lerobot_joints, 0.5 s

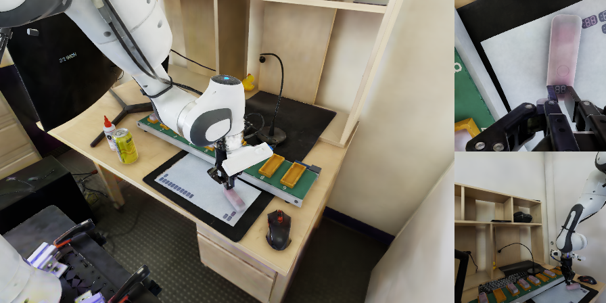R joints -22 26 6 -127 -7 154 -79, 528 -152 47, 1 -1 -100, -92 38 -2, 16. Camera 86 -468 632, 62 45 -64, 58 -81 -1
{"j1.pos": -22.2, "j2.pos": 26.0, "j3.pos": 5.7, "j4.pos": -127.3, "j5.pos": -6.9, "j6.pos": 154.1, "j7.pos": -79.5, "grip.pos": 18}

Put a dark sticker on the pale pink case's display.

{"j1.pos": -22.1, "j2.pos": 25.2, "j3.pos": 6.0, "j4.pos": -126.9, "j5.pos": -4.9, "j6.pos": 152.1, "j7.pos": -79.4, "grip.pos": 0}
